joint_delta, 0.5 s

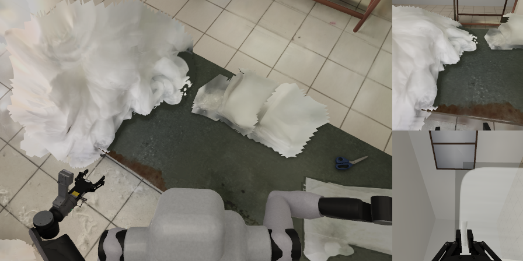R joints 29 16 79 -117 55 2 -36, 42 -792 511, -17 -98 11, -1 -11 -99, 9. L joints 44 17 -58 -119 -13 25 -69, 265 425 214, 76 -31 -57, -39 -92 -1, 70. Camera 5 -8 1332, 38 1 -93, 0 -100 -1

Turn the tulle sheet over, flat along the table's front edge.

R464506489501526472477491
